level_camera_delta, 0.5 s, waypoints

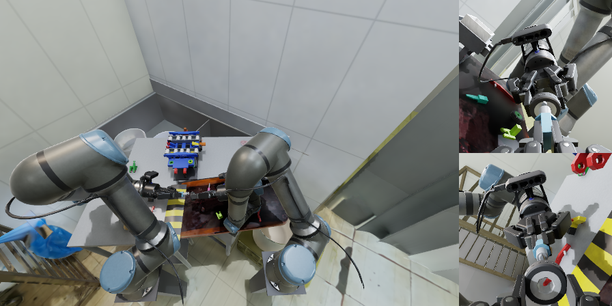R -149 810 392, -98 21 -4, 16 85 51, 43. L -228 816 404, 99 -2 -15, -12 -70 -71, 11. Camera 951, 2 77 63, 100 -2 0

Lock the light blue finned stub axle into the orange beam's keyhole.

R494492512500500500459 L500500500500500500489
